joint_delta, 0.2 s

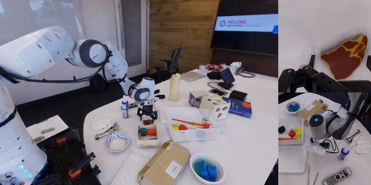R joints 11 71 -8 -78 13 146 147, 682 48 13, -2 1 -100, 49 -87 -2, 87. Camera 122 -526 670, 58 68 -46, 76 -65 -1

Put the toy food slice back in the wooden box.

R504512496509502512498501
